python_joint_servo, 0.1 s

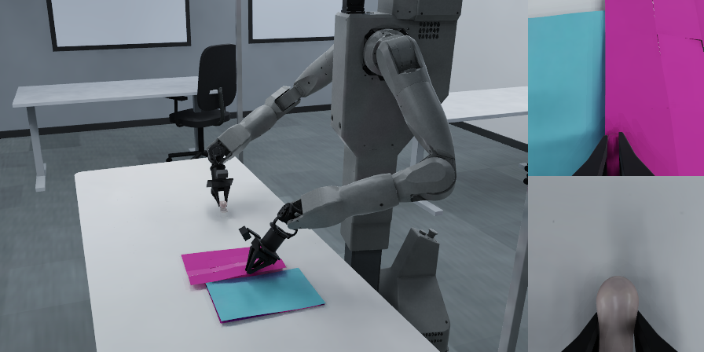R joints -42 -34 71 70 -15 -4 54, 565 -42 49, -8 67 -74, 99 13 0, 26. L joints -14 45 -11 -95 60 30 -24, 502 451 34, 62 11 -77, 17 -99 -1, 9. Torso joints -200. Base. Camera 623 1898 869, -11 -93 -34, -99 11 0
right.servo_j([-0.734, -0.599, 1.245, 1.230, -0.268, -0.074, 0.942])
right.gripper.move(0.026)
left.servo_j([-0.242, 0.782, -0.183, -1.654, 1.041, 0.520, -0.410])
left.gripper.move(0.009)
torso.move(-0.200)
base.move(0.000, 0.000, 0.000)

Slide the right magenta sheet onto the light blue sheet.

right.servo_j([-0.760, -0.557, 1.263, 1.184, -0.251, -0.028, 0.993])
right.gripper.move(0.018)
left.servo_j([-0.270, 0.800, -0.158, -1.653, 1.055, 0.502, -0.374])
left.gripper.move(0.000)
